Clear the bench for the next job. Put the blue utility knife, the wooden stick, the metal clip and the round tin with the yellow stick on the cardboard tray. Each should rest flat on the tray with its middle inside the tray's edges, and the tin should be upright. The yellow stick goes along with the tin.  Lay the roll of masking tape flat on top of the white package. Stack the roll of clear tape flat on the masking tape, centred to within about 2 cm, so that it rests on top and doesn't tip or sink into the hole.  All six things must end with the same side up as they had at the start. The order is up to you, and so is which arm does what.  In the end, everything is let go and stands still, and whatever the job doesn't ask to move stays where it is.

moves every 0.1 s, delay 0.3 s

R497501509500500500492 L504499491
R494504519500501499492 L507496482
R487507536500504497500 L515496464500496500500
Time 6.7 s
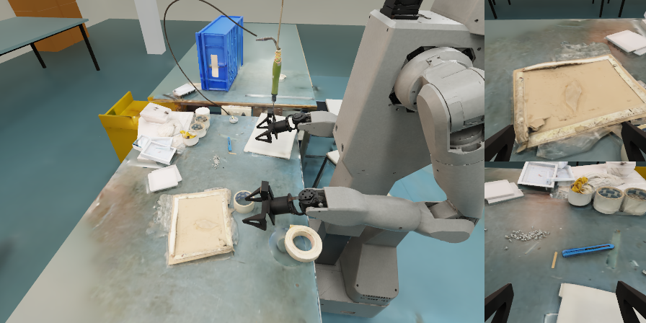C542 R519673498408537510510497599090e675659476 L502668376407534511512500599089e662659364

R481507548500506495500 L520494452500493500500
R476508557499509493500 L525496444500488500500
R474507562498511492500 L528498440500485499500e526485500
R473508563497512491500 L529500439501482499500e524486506
R472507564497513490500 L529499438501482499500
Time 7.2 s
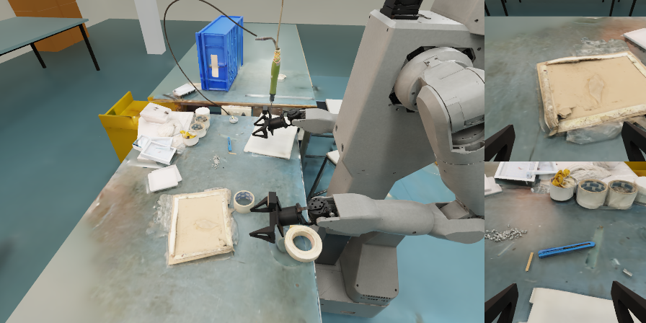C542 R514677515411543517517497598081e666662480 L509667358406535502503501600089e668655362

R472508564496514490500 L528500437501480499500
R472509564495514490500 L528501441502481500500
R472510563494514491500 L527501442502483500500e510493502
R472511564494514491500 L527501440501485500500e509493491
R475511556495512493500e447497524 L523501448500490499500
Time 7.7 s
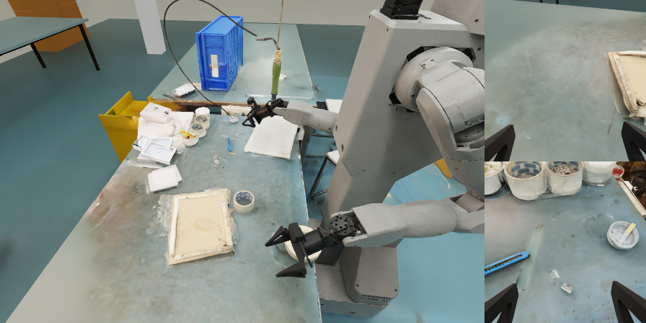C542 R504682543424558531536498593081e644668485 L522668329411537475474501596089e677650366

R478511549496509495500e456494526 L518501455499493500500
R485508536498505497500 L511500472501497501500
R492507524499502498500 L507500481e505495487
R497506510 L503498490e505496488
R499504502 L500497495
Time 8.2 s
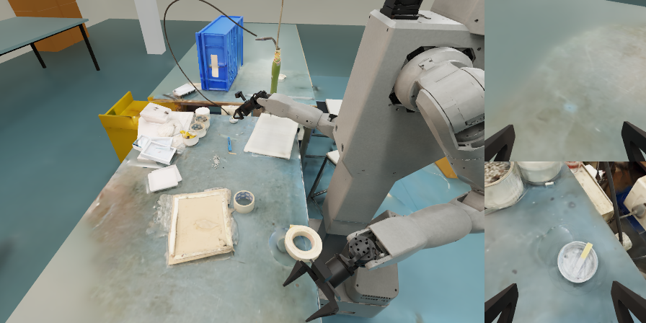C542 R493687569438568539553500585081e621668494 L534669303418538457454501589089e680648365

L498497499
L498497500
L498497500
L498497500
L499498500
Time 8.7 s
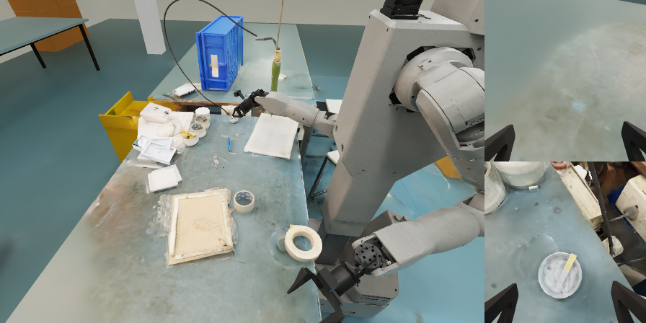C542 R493689574439569539554500584081e618667497 L536670300418539458454501589089e682647362

hold
hold
hold
hold
hold
hold
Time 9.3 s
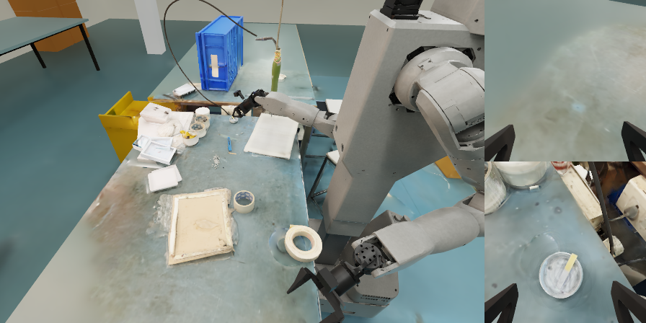C542 R492689574439569539554500584081e618667497 L535669300418538458454500589089e682647362

hold
hold
hold
hold
hold
hold
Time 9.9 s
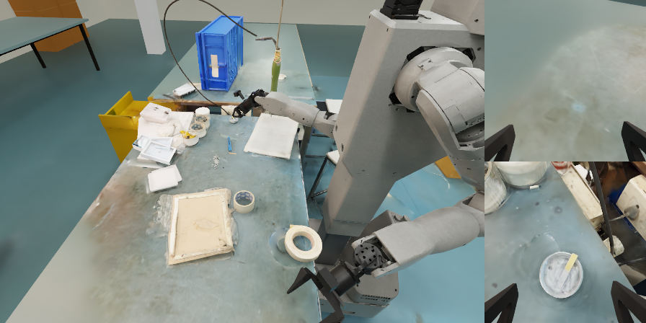C542 R492689574439569539554500584081e618667497 L535669300418538458454500589089e682647362

hold
hold
hold
hold
hold
hold
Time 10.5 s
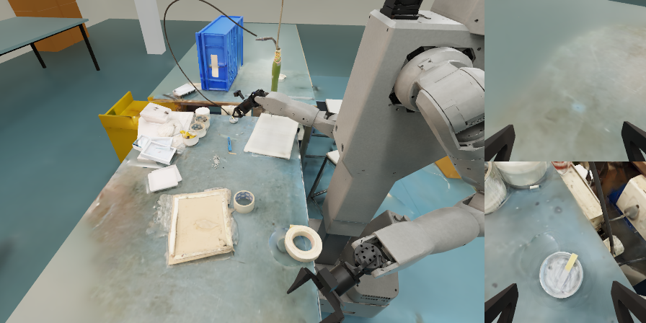C542 R492689574439569539554500584081e618667497 L535669300418538458454500589089e682647362

hold
hold
hold
hold
hold
hold
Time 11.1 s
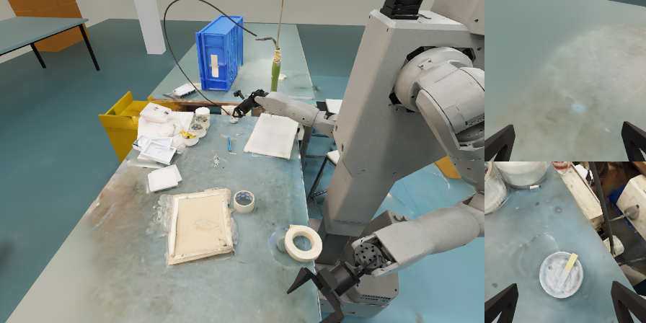C542 R492689574439569539554500584081e618667497 L535669300418538458454500589089e682647362

hold
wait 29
R495510501
R490520503
R488529504
R487529505
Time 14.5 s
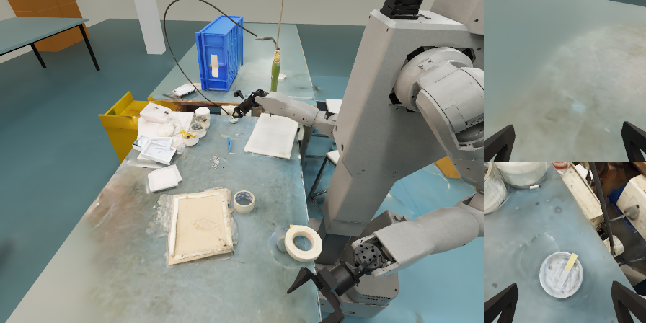C542 R492690574439569539554500584081e617667497 L535669300418538458454500589089e682647362

R490522507
R493515506
R495508504
R495505504e500498509
R497503502500500501495e501498508
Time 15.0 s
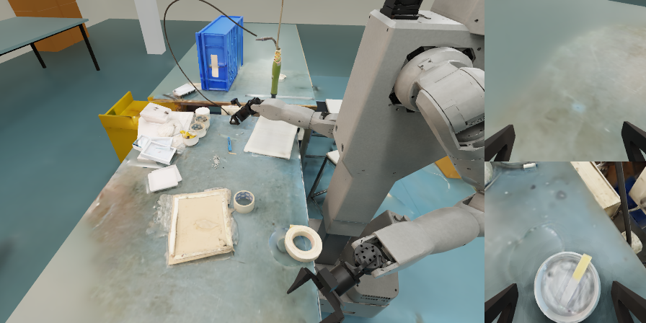C542 R488704575440570538554500584081e614666498 L535669300418538458454500589089e682647362

R500500503501501500495
R501499503501501500490
R500500501500500500490
R500500500500500500490
R499499501500500500490
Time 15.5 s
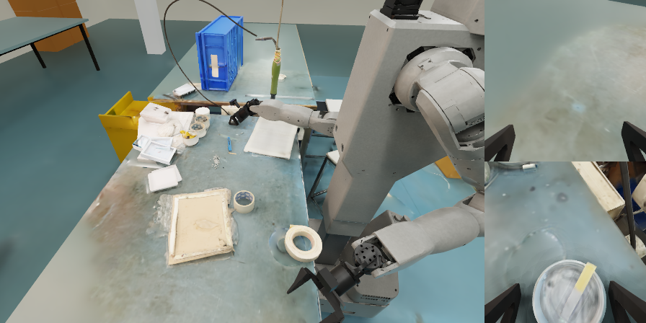C542 R486704575440570539554500584074e613665500 L535669300418538458454500589089e682647362

R500500500500500500490
R500500501500500500490
R500500501500500500490
R500500501500500500490
R500500500500500500495
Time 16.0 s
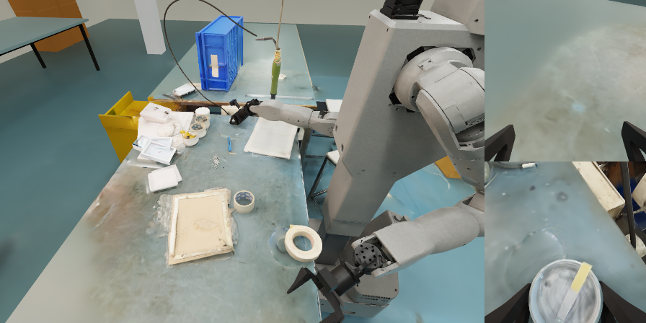C542 R486705575440570539554500584054e613666500 L535669300418538458454500589089e682647362

R500500500500500500495
R500501500500500500495
R500500500500500500505
hold
hold
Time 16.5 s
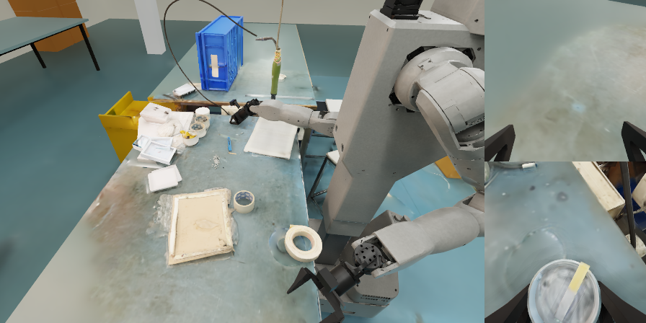C542 R486705575440570539554500584053e614666500 L535669300418538458454500589089e682647362

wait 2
R500490498
R500480495500499500500
R497471475500493501500
R494468456500488501500
R494475437500483500500
R496483430500482500500e526501509
R496487428501481500500e525499514
R497488433501481500500
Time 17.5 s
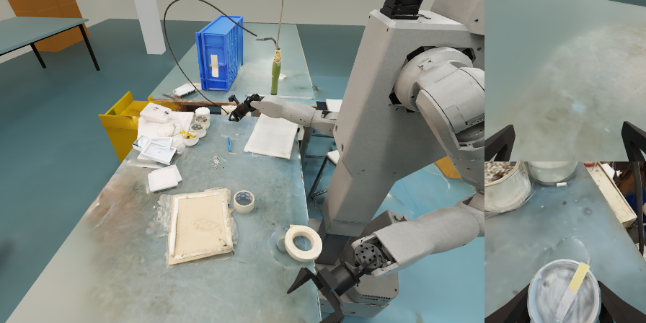C542 R484693564435569532544500590053e617666501 L535669300418538458454500589089e682647362

R496489435501481500500
R495488433501481500500
R494490430501481500500
R494492430501481500500
R493492431501481501500e492493520
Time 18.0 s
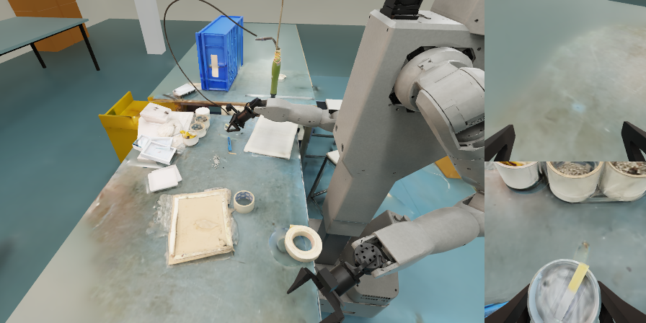C542 R481688524428569506509501600053e625665506 L535669300418538458454500589089e682647362

R492490432500481501500e486492522
R491490434501482501500
R489490435501482502500
R489491432500481502500
R490493428500481501500
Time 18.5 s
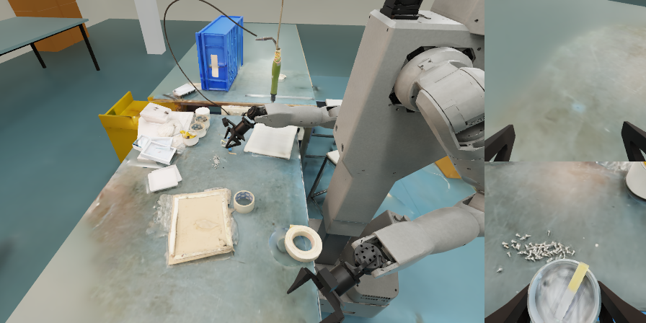C542 R479687490431571484478501598053e623663512 L535669300418538458454500589089e682647362

R490495432501482501500e463491507
R488493432500481502500e458489505
R488493433500481502500
R486493436501482502500
R487494430500482501500
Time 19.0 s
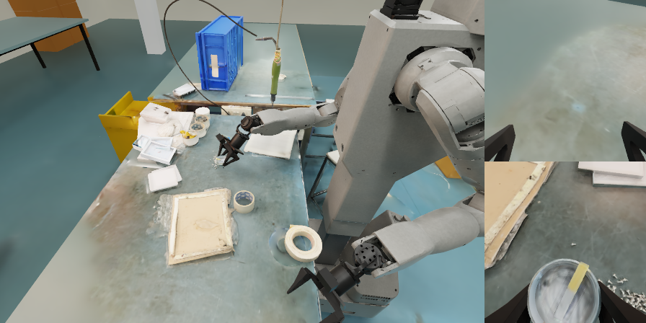C542 R477687449442570458443502582053e607660513 L535669300418538458454500589089e682647362

R488494425499481501500
R487495426499481502500
R487496427499481502500
R487497428500481502500
R488498426500481502500
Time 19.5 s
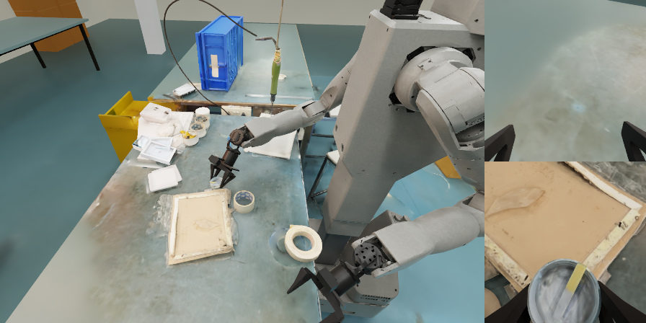C542 R473687420456570444422501563053e588656508 L535669300418538458454500589089e682647362

R489500425499481501500
R489502425499482501500
R490507435500484501500
R492511443500487501500
R495514466499493501500
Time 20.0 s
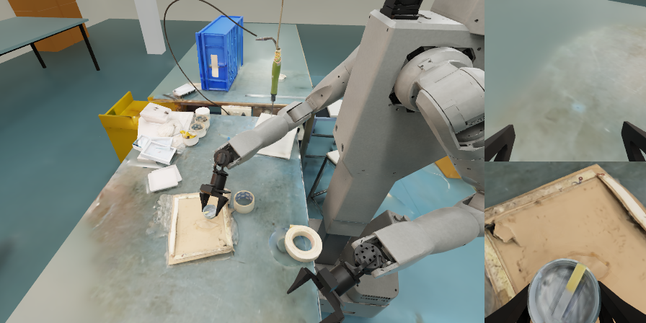C542 R469691385477570432406501533053e568648490 L535669300418538458454500589089e682647362

R497516484499497501500
R501518498
R501518504
R501507500
R501502498
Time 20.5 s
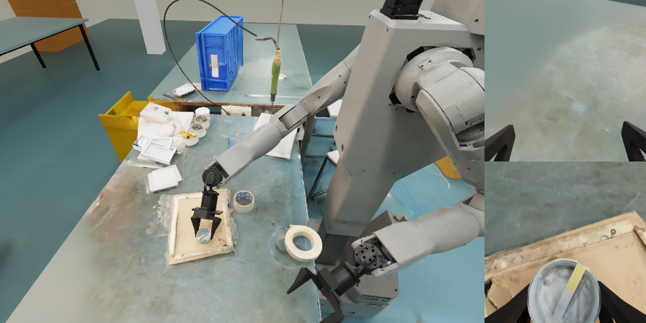C542 R466697366486569428402500519053e558641472 L535669300418538458454500589089e682647362

R502499497
R501498496
R501498497
R501499498
hold
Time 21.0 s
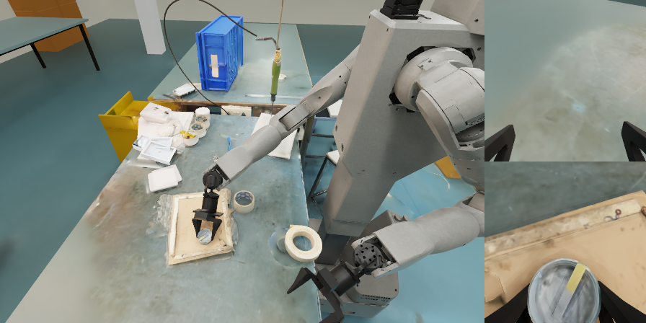C542 R467701368487569429402500519053e558642472 L535669300418538458454500589089e682647362

hold
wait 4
R500500500500500500523
R500499500500500500523
R500500500500500500516
hold
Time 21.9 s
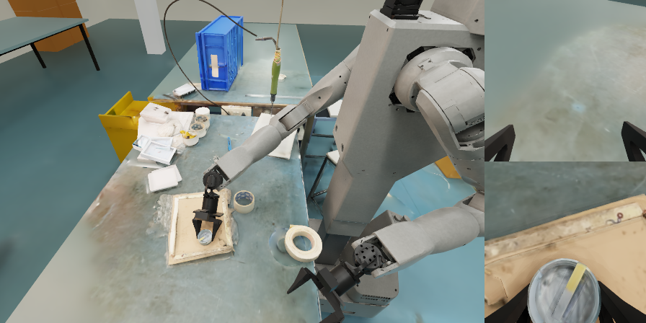C542 R467701367487569429402500519060e558642471 L535669300418538458454500589089e682647362

hold
hold
R500490500
R500481500
R514469501503495499500
R528464504506490499500
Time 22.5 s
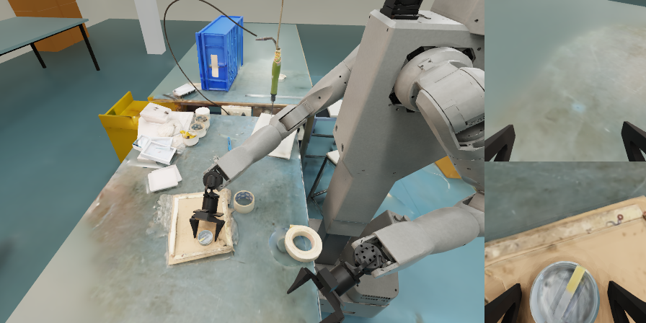C542 R467700367487569429402500518075e558641473 L535669300418538458454500589089e682647362

R544467507510484500500
R554475509512480501500
R562484509513478502500
R561487509512479503500
R562491508512479503495
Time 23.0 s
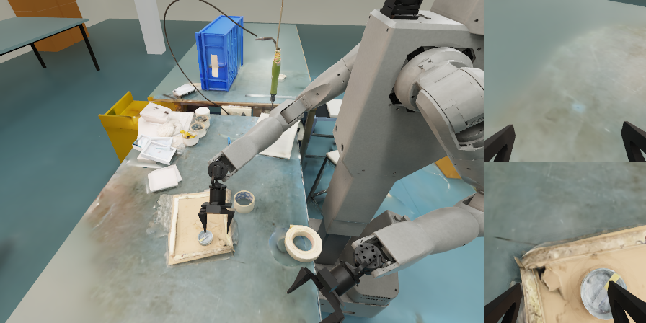C542 R482686367500576435400501501075e556639481 L535669300418538458454500589089e682647362

R563492508512478504495
R561493507512478506490
R561493506511478506490
R561496506510479507491
R563498505510479508500e493492497
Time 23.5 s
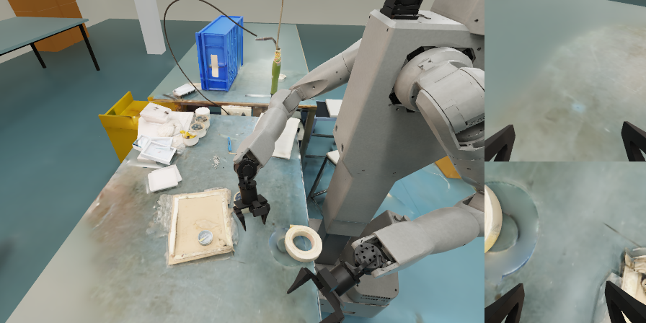C542 R515683370518588457407501462069e551633492 L535669300418538458454500589089e682647362

R562501504509480508500e497497492
R564504501507481507500
R556508501506484505500
R545508501504487505500
R525506499502493504500e513517493
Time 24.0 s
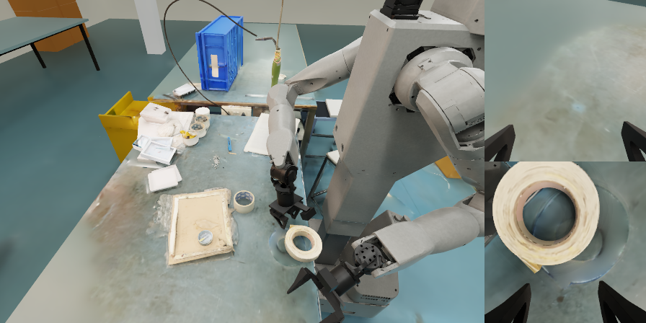C542 R550685374517597483429500429059e547629491 L535669300418538458454500589089e682647362

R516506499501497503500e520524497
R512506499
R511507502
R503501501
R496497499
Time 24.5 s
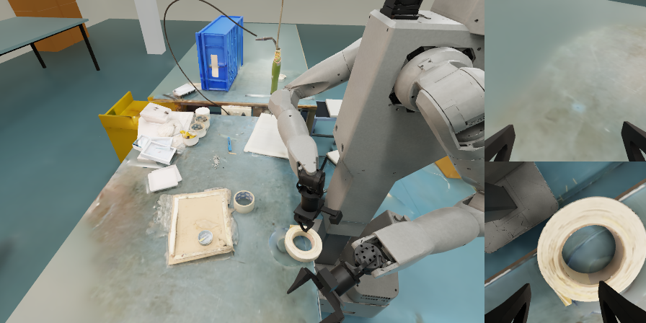C542 R563688374513599489439499421059e549632488 L535669300418538458454500589089e682647362

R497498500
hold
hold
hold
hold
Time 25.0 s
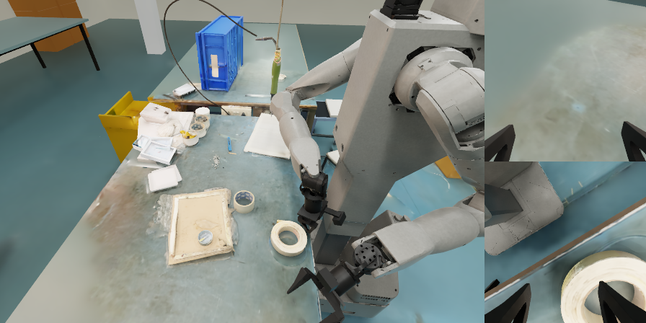C542 R565689374514599490439500421059e551634488 L535669300418538458454500589089e682647362

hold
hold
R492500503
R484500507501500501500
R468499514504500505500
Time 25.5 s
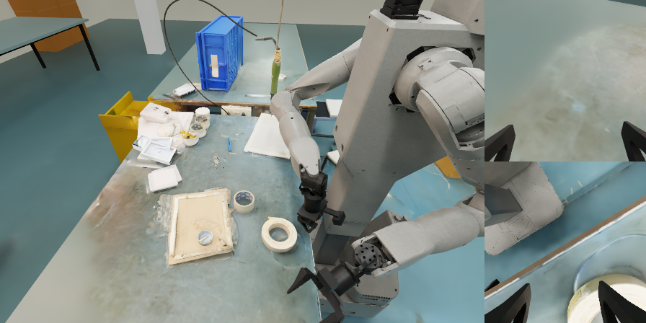C542 R564689374514599490439500421059e550633488 L535669300418538458454500589089e682647362

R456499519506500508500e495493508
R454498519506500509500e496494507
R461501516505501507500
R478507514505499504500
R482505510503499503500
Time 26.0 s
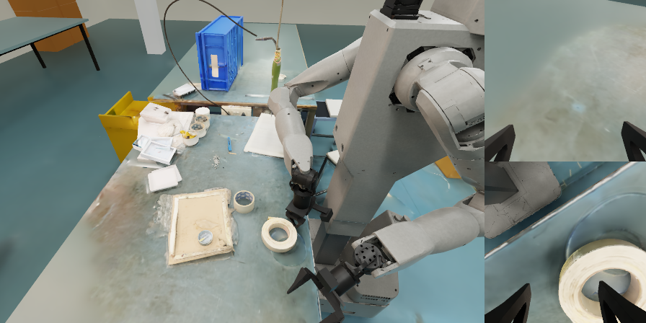C542 R548686380504600494438498421059e548630491 L535669300418538458454500589089e682647362

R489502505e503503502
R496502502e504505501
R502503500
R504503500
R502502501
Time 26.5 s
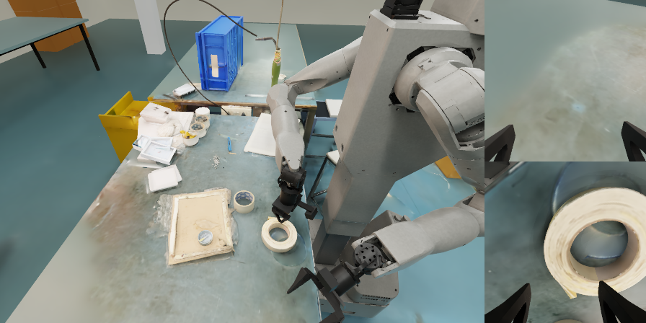C542 R540688384499600499439499421059e547628492 L535669300418538458454500589089e682647362

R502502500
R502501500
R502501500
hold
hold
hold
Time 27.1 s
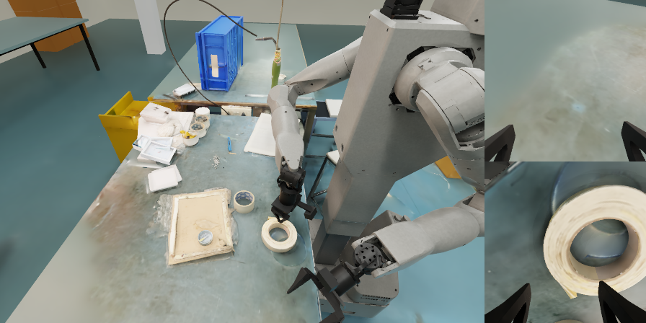C542 R540689384500600499439499421059e547629492 L535669300418538458454500589089e682647362

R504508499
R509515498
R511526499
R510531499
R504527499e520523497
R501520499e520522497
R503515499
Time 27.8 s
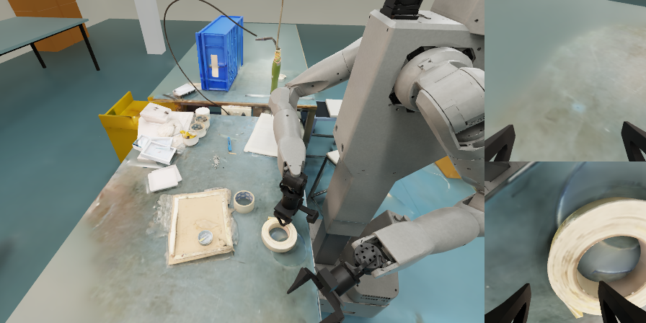C542 R544697384500600500439500421059e551633492 L535669300418538458454500589089e682647362

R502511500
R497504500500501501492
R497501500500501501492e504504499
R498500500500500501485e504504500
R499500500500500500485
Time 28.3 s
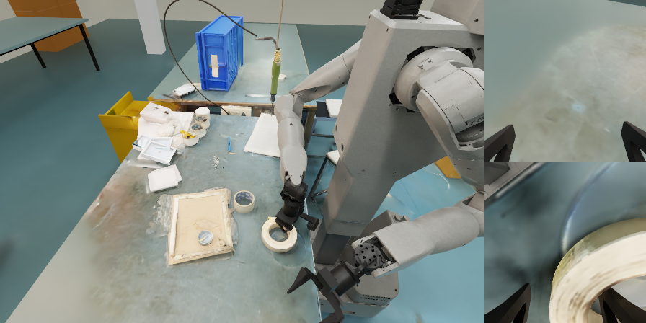C542 R545705384501600500439501421055e556639491 L535669300418538458454500589089e682647362

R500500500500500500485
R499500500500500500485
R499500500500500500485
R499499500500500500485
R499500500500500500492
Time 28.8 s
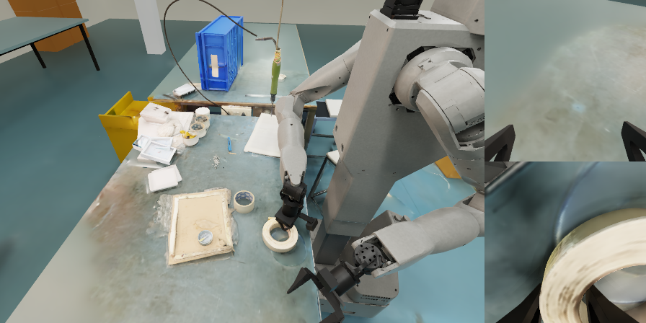C542 R544704383500600499439500421036e557640491 L535669300418538458454500589089e682647362

R500500500500500500492
R500500500500500500492
hold
hold
hold
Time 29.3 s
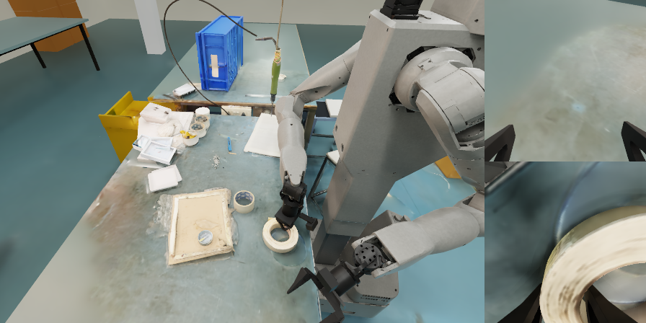C542 R544704384500600500439500421035e557639492 L535669300418538458454500589089e682647362

R500490502
R500479504
R501468523500505500490
R498462540499509501490
R498468562500512501490
R500478573501513501490
R502482579501514500490e525487575
R505483584500515500490e534485580
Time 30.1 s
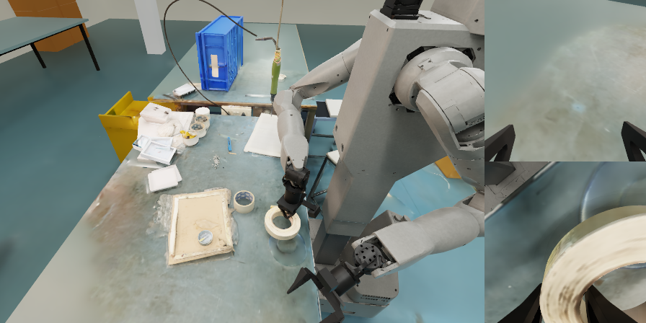C542 R546693393501600499434500425035e557636501 L535669300418538458454500589089e682647362

R504485590500517501490e543482584
R506487598500518500490e552477590
R507488607500520500490e563472594
R508489615500521500490e574466597
R509490623500523500490e585460598
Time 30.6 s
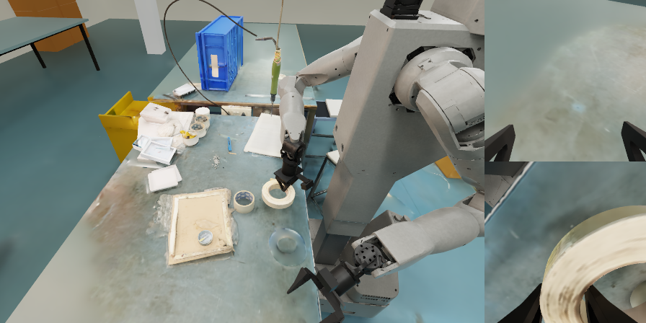C542 R547686423501600500421500438035e566630529 L535669300418538458454500589089e682647362

R511491632501524500490e596452599
R512492641501526500490e607444597
R514493650501527501490e615435595
R515495658502529501490e620425591
R517496667502530501490e624414586
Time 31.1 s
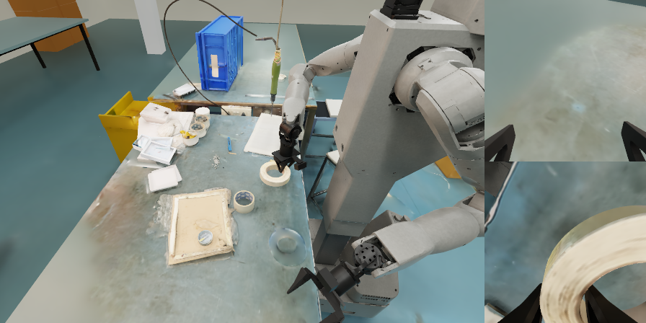C542 R547685446501600499413500451035e581624549 L535669300418538458454500589089e682647362

R518499675502531501490e624404580
R518500683502532501490e623395573
R519504690503533501490e619390565
R519507696503535501490e614387557
R518514691503534501490e603395547
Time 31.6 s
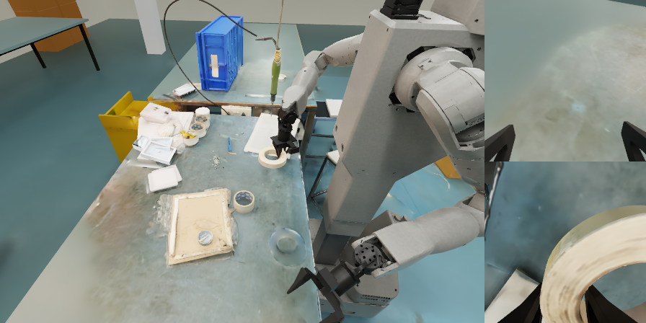C542 R549686472502600498406501467035e601614566 L535669300418538458454500589089e682647362

R516520686503534502490e592404538
R515525662503529502490e576424528
R515530635503525501490e560443519
R516529605503519501490e543460512
R516525572503512500490e527476506
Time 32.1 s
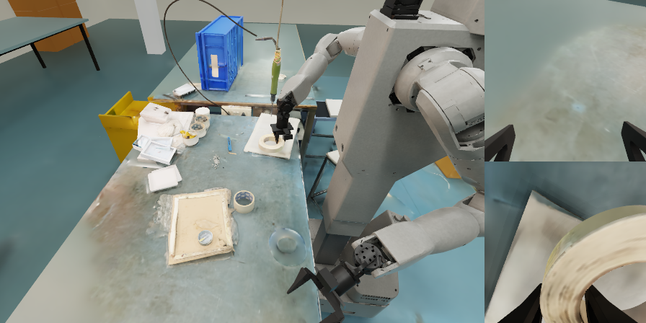C542 R551690503502600497401501486035e619598577 L535669300418538458454500589089e682647362

R512515540502506499490e514488503
R507506511
R500500494
R497498495
R498498497
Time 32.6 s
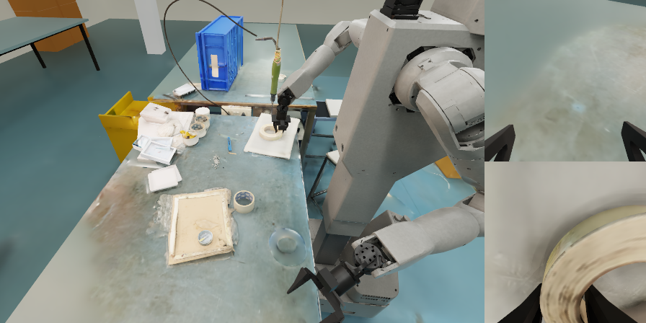C542 R555699535501600501400501505035e633586581 L535669300418538458454500589089e682647362

R498498498
R498499500
hold
hold
hold
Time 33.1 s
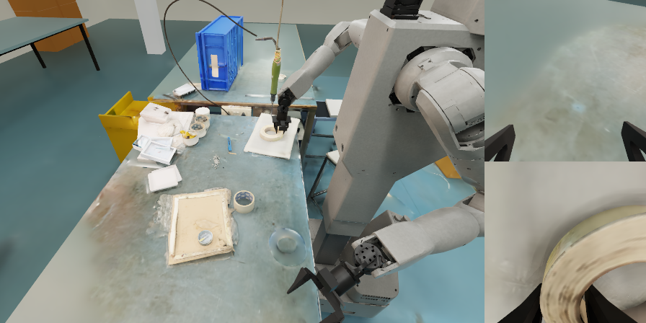C542 R555699533501600500400501504035e632586581 L535669300418538458454500589089e682647362

hold
R500500500500500500518
R500499500500500500518
R500500500500500500514
hold
hold
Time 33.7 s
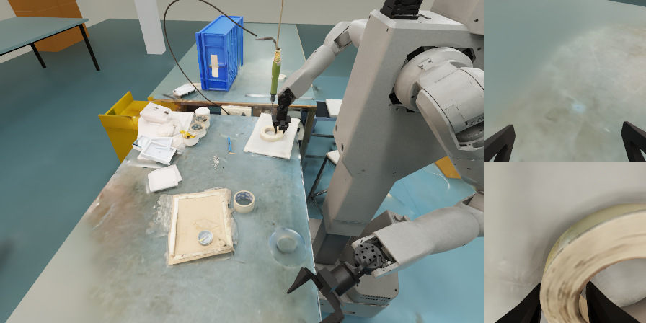C542 R555699533501600500400501504044e632586581 L535669300418538458454500589089e682647362

hold
R501490500
R501481500
R483471497501500500500
R464468496503499501500
R441475488504497503500
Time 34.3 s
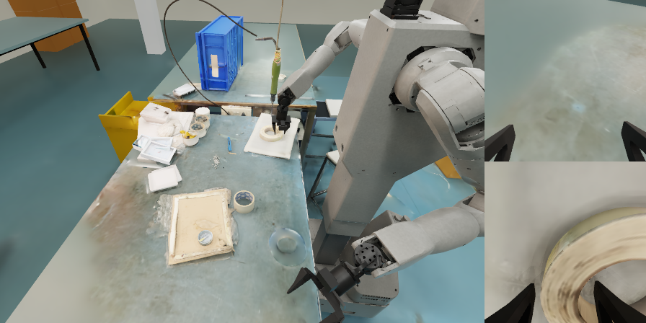C542 R555697532501600499400501504051e632587581 L535669300418538458454500589089e682647362

R432485481504496502500
R428494479505497502500
R429497477504497501500e448549476
R445497483503498502500e460536480
R446501483503498501492e459533478
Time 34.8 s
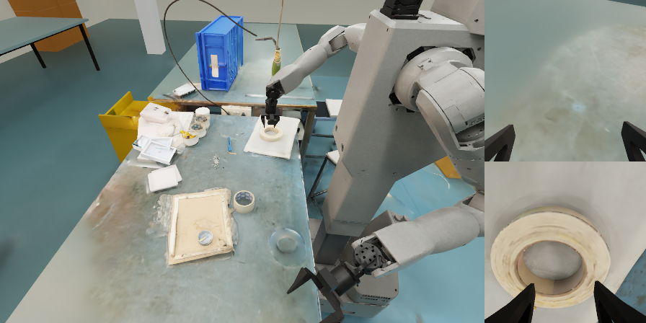C542 R534686529502600506400502500051e621595578 L535669300418538458454500589089e682647362

R462502486502498501492
R453503485502497501495
R445506484503497500500
R432511484505497501500
R435510478503497502500e446522463
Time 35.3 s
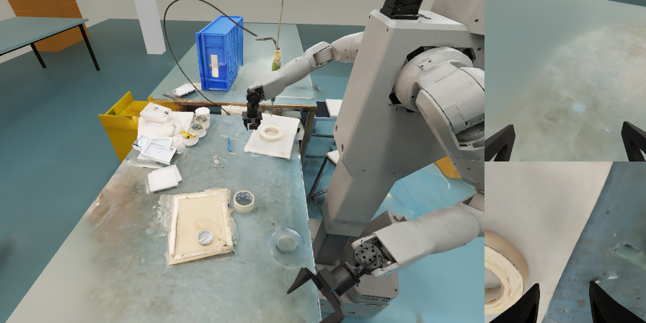C542 R513686523500599511400500497043e604609569 L535669300418538458454500589089e682647362

R443512480502497501500e452517465
R461513487
R477511491
R491506498
R498504502
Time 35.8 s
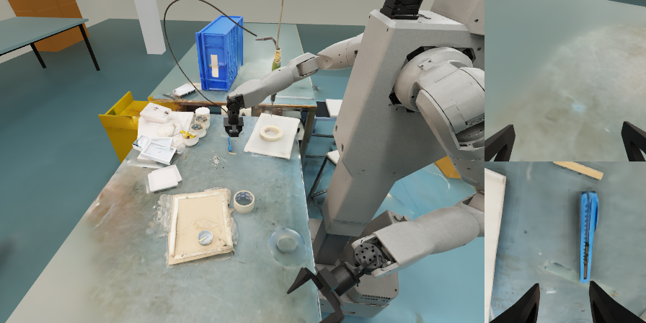C542 R486692516499599516400500493043e584617556 L535669300418538458454500589089e682647362

R500501502
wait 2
R500509503501499500500
R500517505501497500500
R500523505501497500500
R502525503500497499500
